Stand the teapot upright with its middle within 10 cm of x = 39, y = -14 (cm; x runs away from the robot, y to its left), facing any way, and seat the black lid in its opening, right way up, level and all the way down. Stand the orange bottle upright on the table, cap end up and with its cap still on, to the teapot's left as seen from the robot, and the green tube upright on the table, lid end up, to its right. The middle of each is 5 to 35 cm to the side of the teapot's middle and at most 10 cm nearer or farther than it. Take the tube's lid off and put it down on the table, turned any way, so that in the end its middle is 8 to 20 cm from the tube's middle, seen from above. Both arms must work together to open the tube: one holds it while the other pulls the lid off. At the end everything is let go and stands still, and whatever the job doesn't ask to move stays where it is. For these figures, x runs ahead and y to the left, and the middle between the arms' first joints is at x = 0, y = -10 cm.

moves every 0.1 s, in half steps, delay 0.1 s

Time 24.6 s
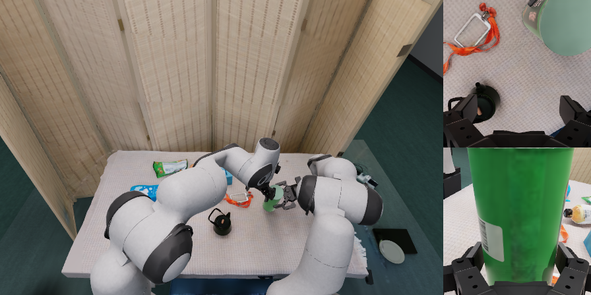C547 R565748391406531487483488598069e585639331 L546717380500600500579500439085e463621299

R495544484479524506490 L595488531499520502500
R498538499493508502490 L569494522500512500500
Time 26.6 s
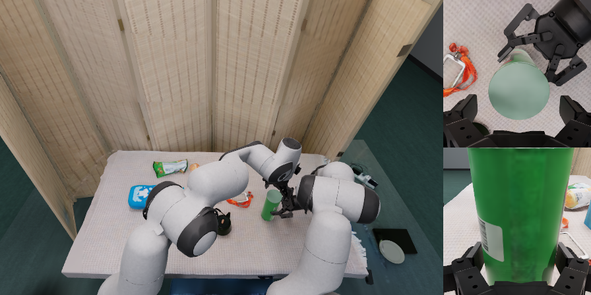C547 R564757388403526498498500600069e585643334 L566729387500600498570499429085e476633314

L501510503
hold
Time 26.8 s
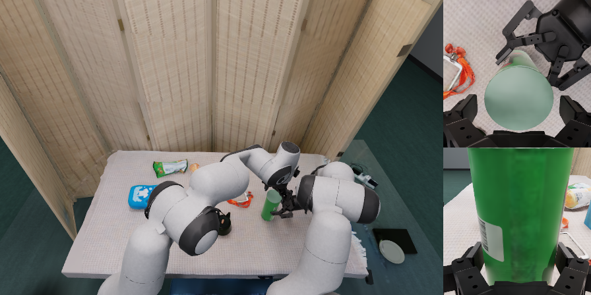C547 R564757388403526498498500600069e585643334 L566732387501600499570499429085e476634315

hold
hold
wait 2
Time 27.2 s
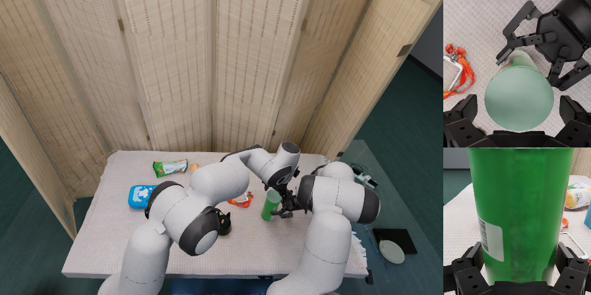C547 R564757388403526498498500600069e585643334 L566732387500600499570499429085e476634315

hold
hold
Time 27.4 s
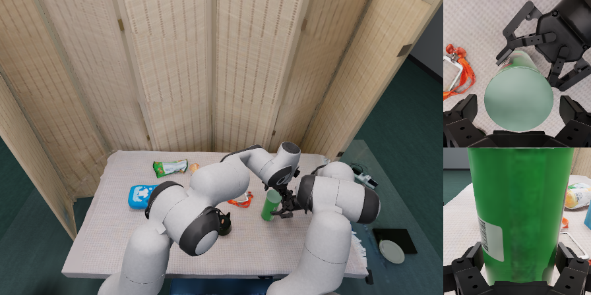C547 R564757388403526498498500600069e585643334 L566732387500600499570499429085e477634315

hold
L500500500500500500460
L500500500500502500460
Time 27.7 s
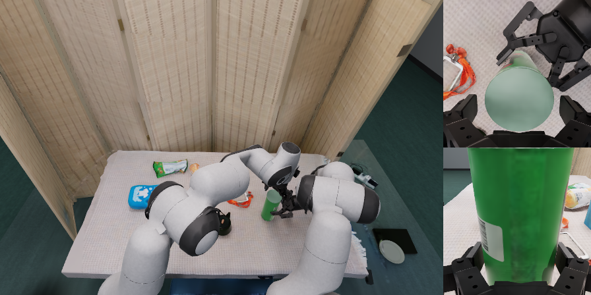C547 R564757388403526498498500600069e585643334 L566732387500600499570499429082e477634315

L499500502500502500460
L499500502500500500460
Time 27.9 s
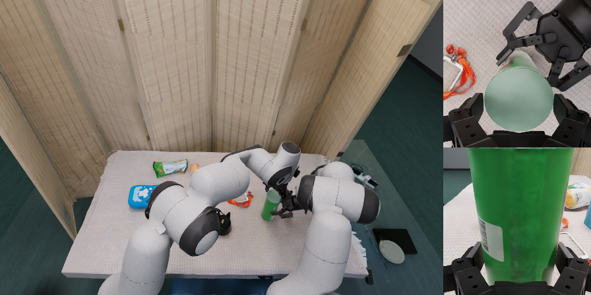C547 R564757388403526498498500600069e585643334 L566732387500600499570499428071e477634315

L497490501500500500460
L497478501500500500460
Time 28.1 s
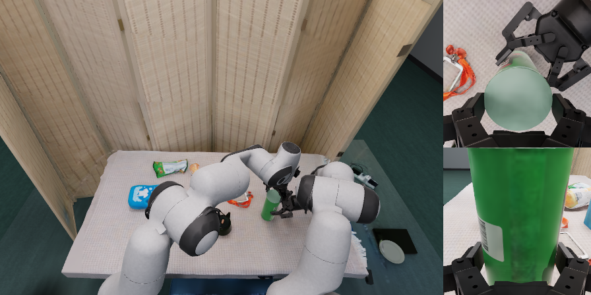C547 R564757388403526498498500600069e585643334 L566731387500600499570499428069e477634315

L498456518500492500460
R501504498 L499436537500482500490
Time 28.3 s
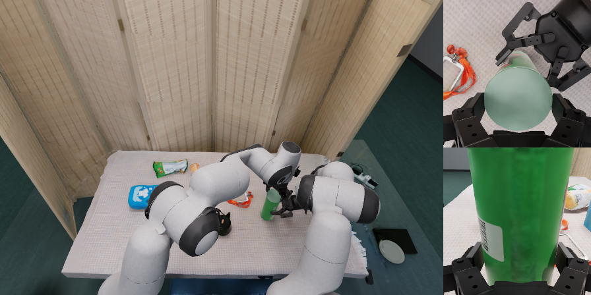C547 R563756388403525498498500600069e585643334 L566730387500600499571499429069e476634315

R502512494 L498450592502460501490
R497504495 L496488623499444502490
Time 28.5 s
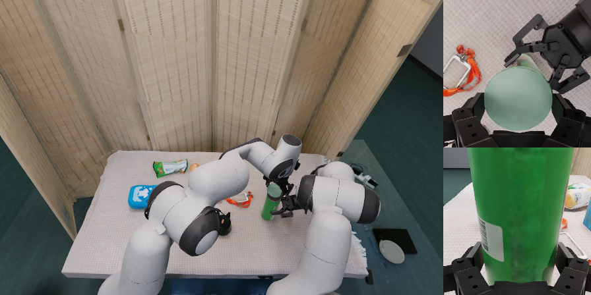C547 R564757388403526498498500600069e585642334 L565723393501600500578500437069e477635316

R501496504 L505546630498440499490
R501498504 L508558620498442499490
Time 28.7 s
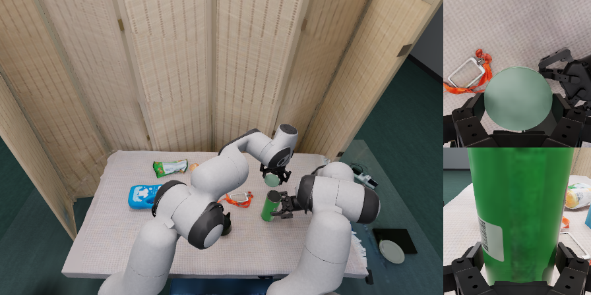C547 R564757387403526498498500600069e585643334 L564724407500600500590500456069e480643322

L506582580498456499490
L507608551498468499490
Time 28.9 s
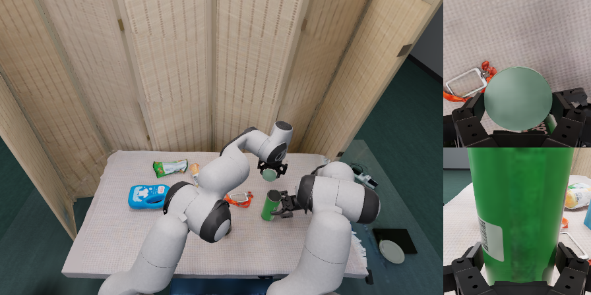C547 R564757388403526498498500600069e585643334 L564733420500600500598500478069e485656330

L506634521500478500490
L505632512500486500490
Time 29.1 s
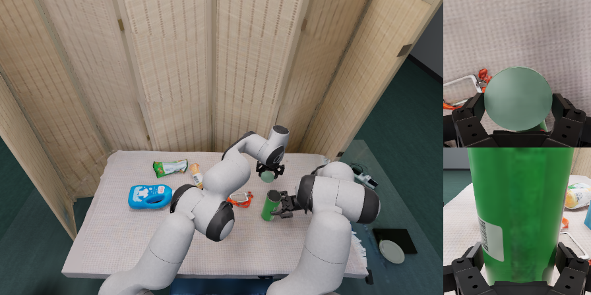C547 R564757388403526498498500600069e585643334 L565745422500600499599500485069e487663332

L503622503501492498490
L503622503
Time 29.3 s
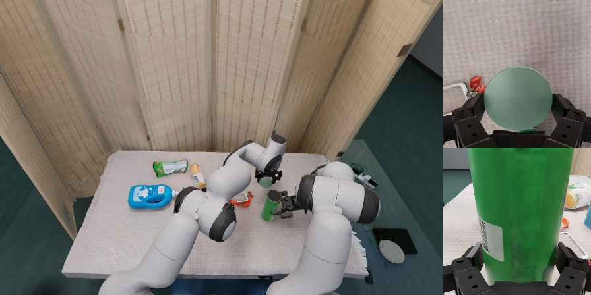C547 R564757388403526498498500600069e585643334 L565759423499600500599501489069e489669334

L501600503
L504574499
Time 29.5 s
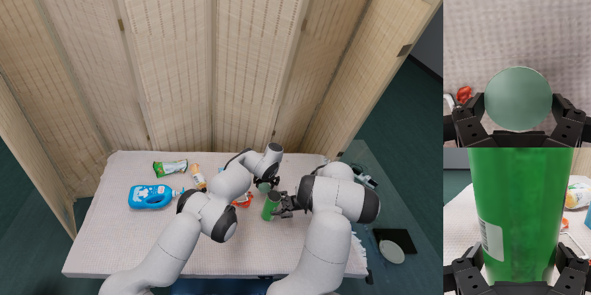C547 R564757388403526498498500600069e585643334 L564772423500600500600500490069e490675335

L506536502
L504522501
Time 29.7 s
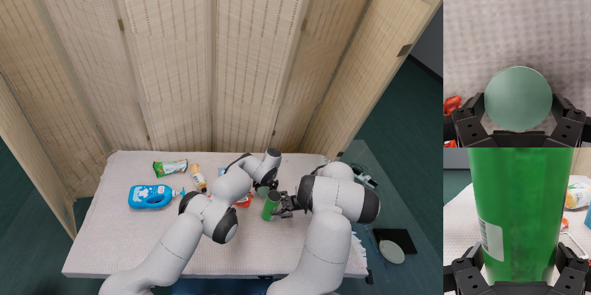C547 R564757388403526498498500600069e585643334 L565779423500600500600500490069e491679336

L502508501
hold
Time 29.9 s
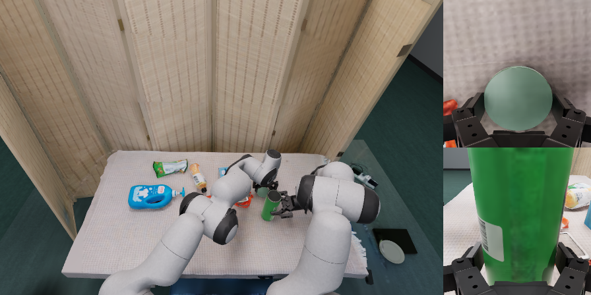C547 R564757388403526498498500600069e585643334 L565781423500600500600500490069e491681336

L503496499
hold
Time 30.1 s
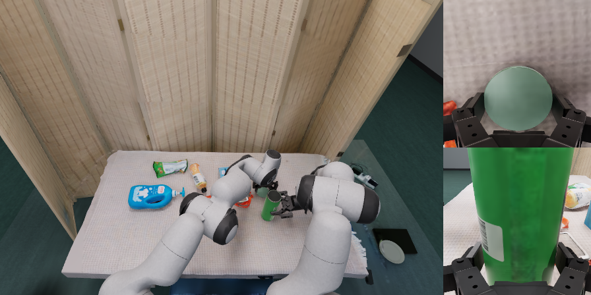C547 R564757388403526498498500600069e585643334 L565781423500600500600500490069e491681336

hold
hold
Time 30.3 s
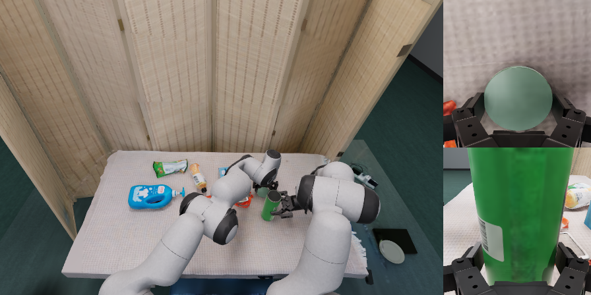C547 R564757388403526498498500600069e585643334 L565781423500600500600500490069e491681336

hold
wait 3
R500498500498500499516 L500498500500500500516
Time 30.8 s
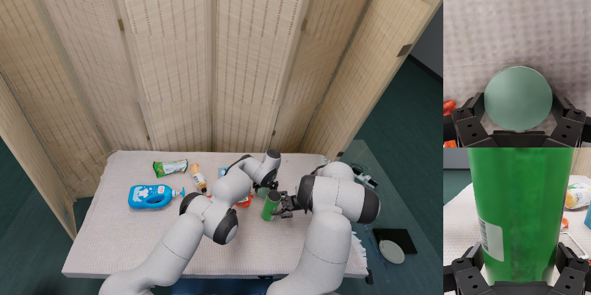C547 R564757388403526498498500600069e585643334 L565781423500600500600500490069e491681336

R500498500498500499516 L500498500500500500516
R500498500500500500516 L500500500500500500516
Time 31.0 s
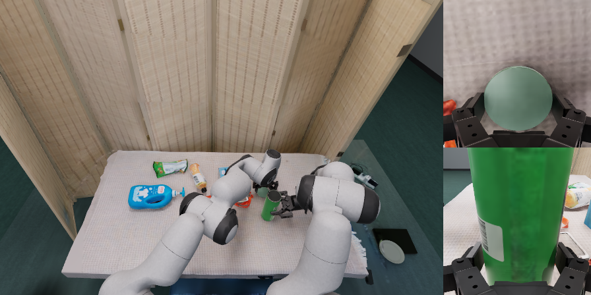C547 R564757388403526498498501600072e585643334 L565780423500600500600500490072e491680336

R499500497500500500510 L500500500500500500510
R513496498 L500484500
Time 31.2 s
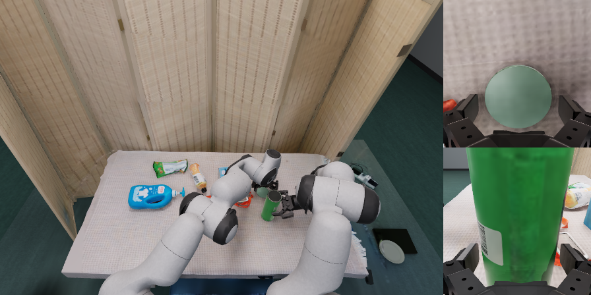C547 R564756388403526498498501600084e585643334 L565780423500600500600500490084e491680336

R530492499 L500466500
R567482501 L470446501504496501500
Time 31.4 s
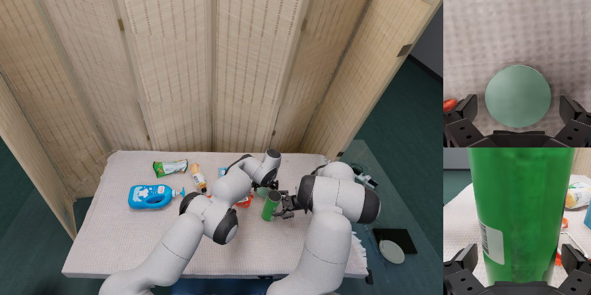C547 R565756388403526498498501600085e586643334 L565779423501600500600499490085e491679336

R590474500 L441438500506490502500
R597462500 L399450501512484502500
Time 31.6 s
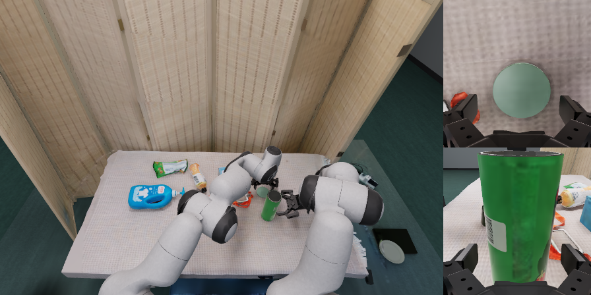C547 R572754388403526498499500600084e588643333 L562772424500600502600500492084e489672335

R586454500e517506499 L379462499514482502500
R556460501e502502501 L369472496516482503500
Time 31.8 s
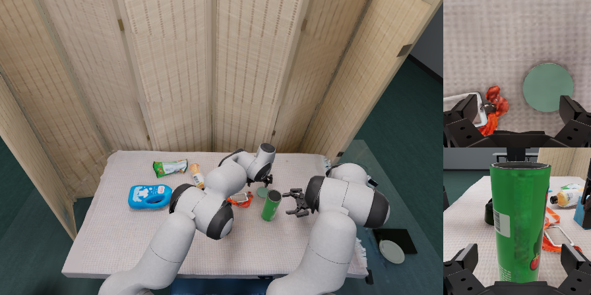C547 R582750388403526499499500600084e592644333 L551767425499600506600501499084e485660333

R535472501 L373468495516482501500
R513492500 L377464498518480502500
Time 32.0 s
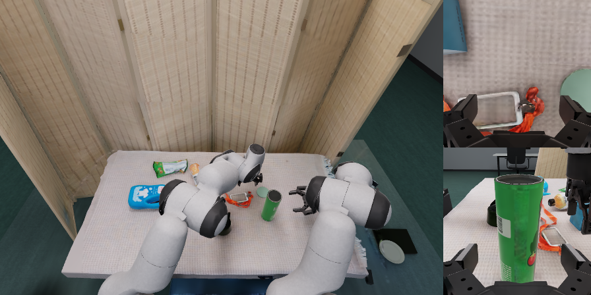C547 R588745388403526498499500600084e592644332 L537764425497599511600502506084e480650329

R505498497 L375466498518480504500
R501502498 L377466498516482503500
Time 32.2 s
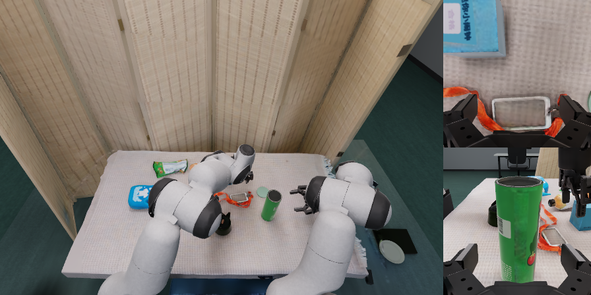C547 R589745388403526498498500600084e592644332 L524760425496598517599502514084e475642325

L378464501516482503500
Re484506512 L376464500516482503500
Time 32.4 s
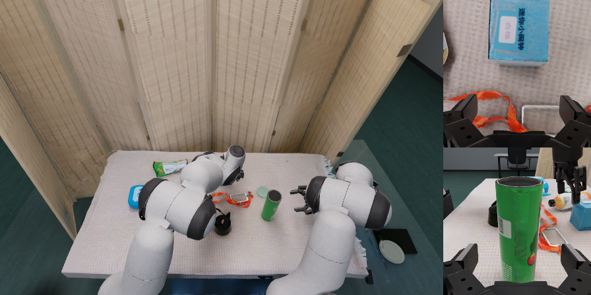C547 R589745388403526498498501600084e592644332 L511756425493597522598502521084e471636321

Re481506513 L377466498518482504500
L391470499516484503500
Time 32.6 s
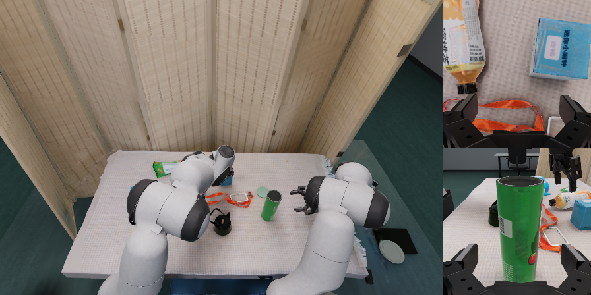C547 R589745388403526498498501600084e591644333 L497752426491596527596502528084e467631317

L404472499514486502500
R504498499 L433480499510490503500
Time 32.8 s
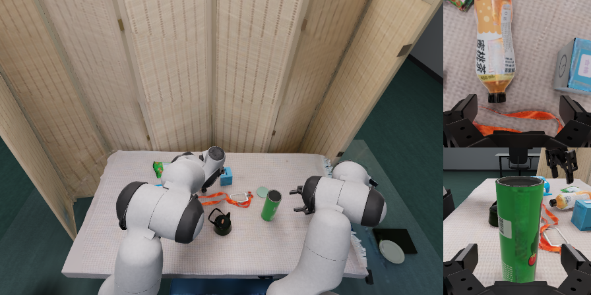C547 R589745388403526498498501600084e590645334 L483748426487594532594501535084e463627314

L454486500508492502500
L486496498
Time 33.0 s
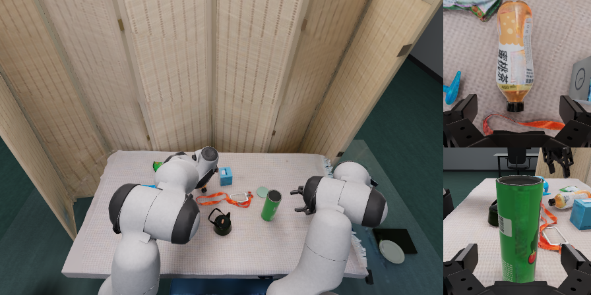C547 R589745388403526498498501600084e591645334 L477747426486593534592500538084e461626312

Re487504508
Re489504507 L506500500
